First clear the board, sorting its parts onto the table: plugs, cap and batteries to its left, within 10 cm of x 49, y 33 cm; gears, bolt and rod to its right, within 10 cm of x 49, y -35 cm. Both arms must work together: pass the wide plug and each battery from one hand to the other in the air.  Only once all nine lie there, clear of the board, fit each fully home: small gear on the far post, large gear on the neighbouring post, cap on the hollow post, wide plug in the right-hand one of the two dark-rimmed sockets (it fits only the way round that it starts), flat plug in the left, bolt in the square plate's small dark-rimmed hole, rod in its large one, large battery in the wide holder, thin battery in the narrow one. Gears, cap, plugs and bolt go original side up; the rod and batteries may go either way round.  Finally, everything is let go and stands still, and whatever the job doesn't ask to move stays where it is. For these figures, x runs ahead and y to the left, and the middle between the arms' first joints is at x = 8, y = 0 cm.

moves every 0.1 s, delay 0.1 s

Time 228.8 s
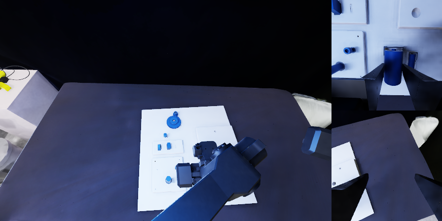C557 R599589280518585550594501465085 L527628270499599517600500506028

L499505500
L499504500
L500504501
L500504501
L500505500
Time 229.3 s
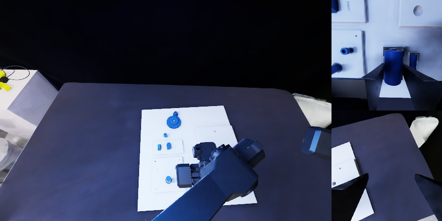C557 R599589280518585550594501465085 L528630270499599517600500506028

L500504500
L499503500
L500500500
hold
hold
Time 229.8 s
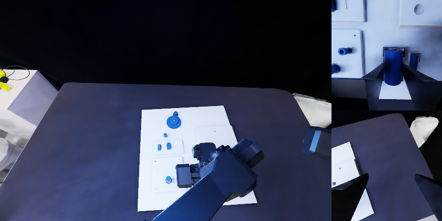C557 R599589280518585550594501465085 L528630270499599517600500506028

hold
L500499500500500500514
L500499500500500500511
L500500500500500500510
hold
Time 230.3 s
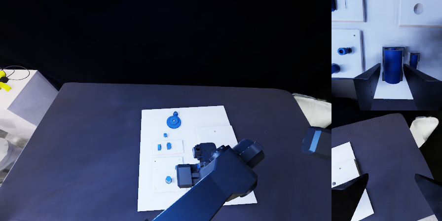C557 R599589280518585550594501465085 L528630270499599517600500506037

L500488500
L500477500
L488473502502500500540
L475474503503500500540
L482486503502500500536
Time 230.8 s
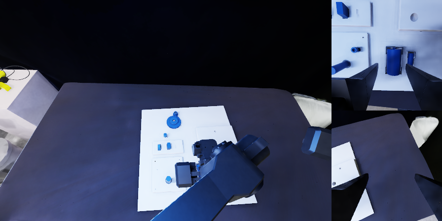C557 R599589280518585550594501465085 L523621271499598519600500506072

L494495501501500500514
hold
hold
hold
hold
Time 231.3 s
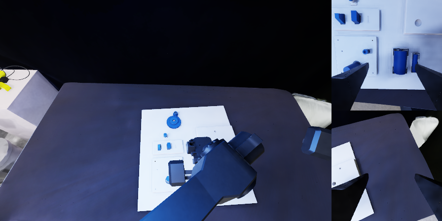C557 R599589280518585550594501465085 L522620271499598520600499506085

L497498503
L488494510500501499500
L476489519501501498500
L464483527501501497500
L451480531502501496500
L441476532504501496500
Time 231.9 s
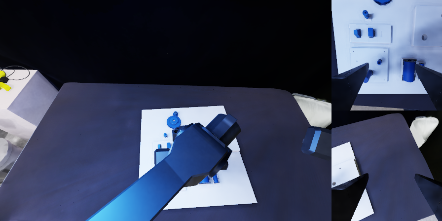C557 R599589280518585550594501465085 L508613281503598521600495505085

L432475530506501497500
L427474525507501497500
L422474519508502498500
L420475511509502499500
L422477503510501501500
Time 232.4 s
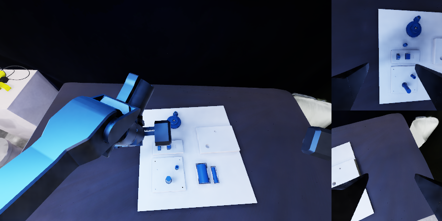C557 R599589280518585550594501465085 L470600292509594533599490502085

L427480496511501503500
L433482490511501504500
L441485486510501505500
L451488485508501506500
L461491486506500506500
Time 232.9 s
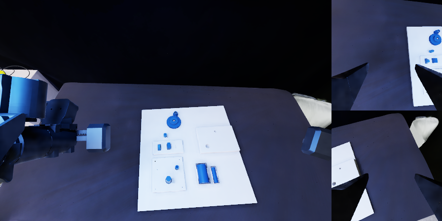C557 R599589280518585550594501465085 L438591287503587549600497500085

L473494488505500504500
L485497492503500502500
L494499497
hold
hold
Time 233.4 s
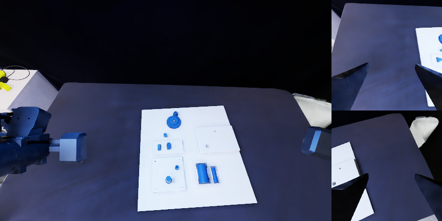C557 R599589280518585550594501465085 L431589284500585553600501500085

hold
hold
hold
hold
hold
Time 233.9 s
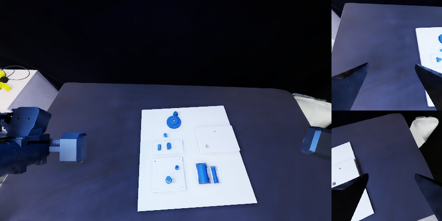C557 R599589280518585550594501465085 L431589284500585553600500500085

hold
hold
hold
hold
hold
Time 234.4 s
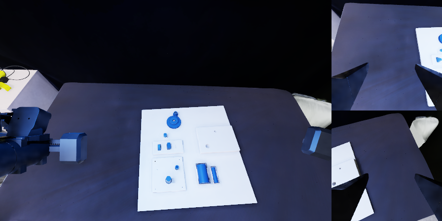C557 R599589280518585550594501465085 L431589284500585553600500500085

hold
hold
hold
hold
hold
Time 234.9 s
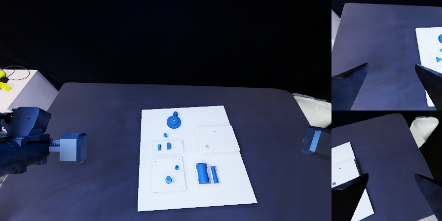C557 R599589280518585550594501465085 L431589284500585553600500500085

done
